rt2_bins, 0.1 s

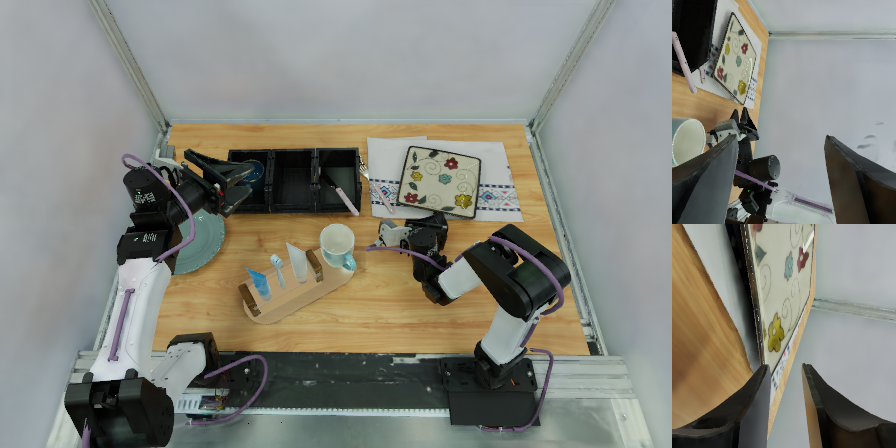R 361 -225 68, 94 -10 -33, 33 -7 94, 21. L 310 205 310, 81 -53 -23, 11 -24 96, 61. Camera -167 10 952, 50 2 -86, 1 -100 -1

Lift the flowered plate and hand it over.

0 131 127 121 126 132 126 193 128 128 128 128 128 128 67
